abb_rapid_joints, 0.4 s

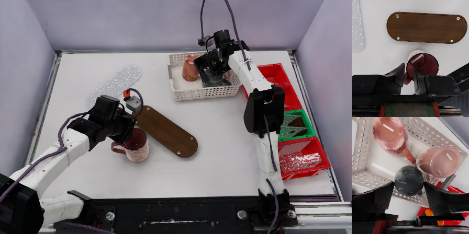R joints 14 139 131 -52 -6 -17, 546 -162 91, 47 22 -86, 52 -85 6, 89. L joints -24 69 46 -30 7 9, 264 171 112, 51 -36 -78, -58 -82 0, 26. Camera -173 2 946, 52 -1 -86, -1 -100 0
T_ROB_R: MoveAbsJ [14.1,139.0,131.4,-52.0,-5.7,-16.7], vmax, fine, tool0;
T_ROB_R: g_MoveTo 88.8;
T_ROB_L: MoveAbsJ [-24.3,68.8,46.4,-29.7,6.7,8.6], vmax, fine, tool0;
T_ROB_L: g_MoveTo 26.2;

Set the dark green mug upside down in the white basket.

T_ROB_R: MoveAbsJ [14.1,138.9,130.8,-52.2,-5.4,-16.6], vmax, fine, tool0;
T_ROB_R: g_MoveTo 47.8;
T_ROB_L: g_MoveTo 25.7;
